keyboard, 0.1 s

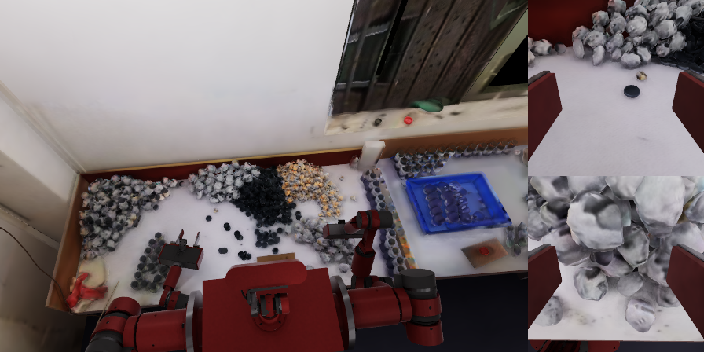R 283 1242 463, -8 98 17, 100 7 3, 65. L -339 1256 482, 14 29 95, 99 -1 -15, 66. Camera 1372, -2 85 52, 100 2 0

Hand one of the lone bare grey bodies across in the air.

R> a18 f1 s14 k1 q9 l1 x2 L> d25 r1 s9 i1 e4 x1
